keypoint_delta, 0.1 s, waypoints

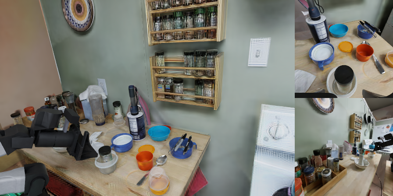R -256 421 583, 71 47 53, 60 0 -80, 74. Camera 548, -3 36 93, 100 9 0

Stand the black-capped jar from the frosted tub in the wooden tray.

R534525524498506498498505498
